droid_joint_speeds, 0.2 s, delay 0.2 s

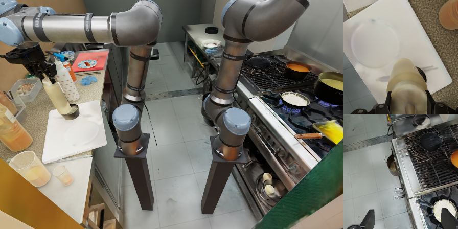R joints 24 -87 27 -41 -64 -63, 378 -474 698, 48 2 -88, -1 -100 -3, 88. L joints 2 -74 -105 -91 90 -84, 115 634 293, 0 0 -100, 7 100 0, 45. Camera -564 3 728, 74 5 -67, 6 -100 -1

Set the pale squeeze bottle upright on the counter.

[0.00, 0.00, 0.00, 0.00, 0.00, 0.00, 0.00, -0.56, -0.35, 0.23, 0.11, 0.00, -0.94, 0.94]
